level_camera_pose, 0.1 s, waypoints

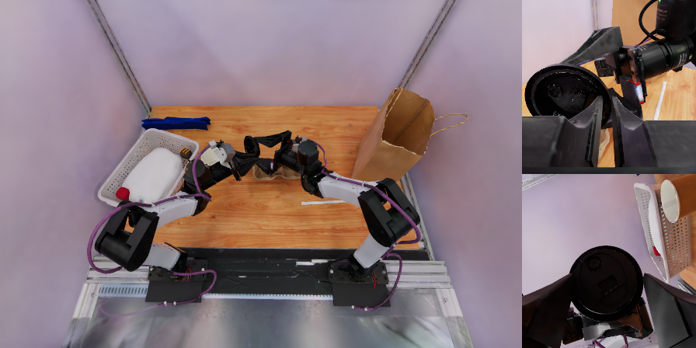R -18 721 522, -79 12 60, -11 94 -33, 82. L -24 707 481, 86 -18 47, 48 1 -88, 10. Camera 954, -1 86 51, 100 1 0
R495680381421512560489594467082 L494677370586482547548501412010

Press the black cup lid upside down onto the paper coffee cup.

R497681382424513564489594468076 L494678371586483548549500413004
